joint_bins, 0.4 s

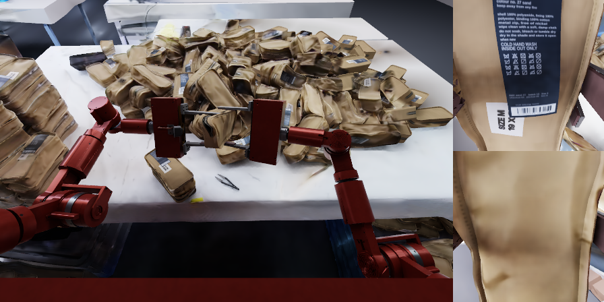R joints 134 -97 -94 -67 65 68 58, 571 12 233, 38 90 -19, -52 4 -85, 93. L joints -133 -101 91 -51 -88 91 144, 533 30 254, -15 -98 9, -52 0 -85, 75. Torso joints 588. Base. Head 0 49. Camera 110 2 653, 66 0 -75, 0 -100 0

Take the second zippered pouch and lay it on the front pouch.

119 141 133 101 133 144 139 255 129 147 128 107 131 138 107 95 128 128 128 128 128 128
